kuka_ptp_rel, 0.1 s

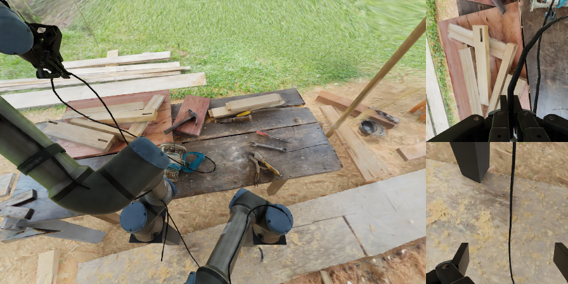R joints 60 -153 -114 -22 71 126, -254 89 425, 43 14 -89, 43 -90 7, 87. L joints -38 -81 -54 -123 77 137, 375 474 1362, 32 2 -95, -95 -3 -32, 7. Camera -156 -38 1773, 54 1 -84, 1 -100 -1

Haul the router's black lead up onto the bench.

R: PTP_REL {A1 2.01, A2 -4.38, A3 1.68, A4 3.04, A5 -0.53, A6 0.82}
L: GRIP(0.0)
